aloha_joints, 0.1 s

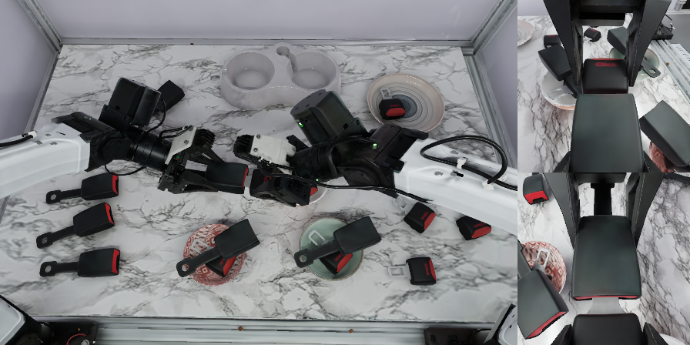R joints 49 104 77 -23 -24 -22, 266 -1 150, 9 70 -70, 98 -17 -4, 52. L joints -28 104 65 -19 60 49, 279 83 142, -17 -88 -44, -99 15 7, 49. Camera 1 -6 720, 44 2 -90, 1 -100 -1
[-0.485, 1.812, 1.137, -0.340, 1.040, 0.859, 0.51, 0.847, 1.814, 1.338, -0.405, -0.413, -0.386, 0.55]

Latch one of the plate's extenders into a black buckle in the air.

[-0.483, 1.808, 1.141, -0.332, 1.051, 0.867, 0.05, 0.855, 1.845, 1.383, -0.411, -0.432, -0.379, 0.11]
